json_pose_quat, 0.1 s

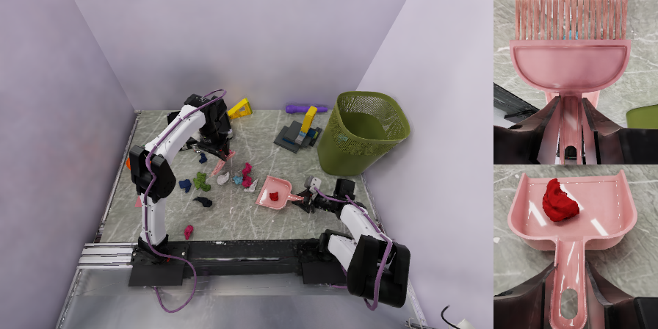R 195 -214 61, 42 82 -38, 89 -45 2, 26. L 333 72 167, -4 -11 -99, 91 -42 1, 22. Camera -122 7 858, 52 -3 -86, -2 -100 2
{"right": {"position": [0.195, -0.214, 0.061], "rotation": [0.285, -0.704, -0.440, -0.480], "gripper": 0.026}, "left": {"position": [0.333, 0.072, 0.167], "rotation": [0.035, 0.842, 0.537, -0.045], "gripper": 0.022}}

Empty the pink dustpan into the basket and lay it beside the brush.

{"right": {"position": [0.194, -0.213, 0.060], "gripper": 0.000}, "left": {"position": [0.334, 0.073, 0.168], "rotation": [0.042, 0.842, 0.536, -0.050], "gripper": 0.000}}
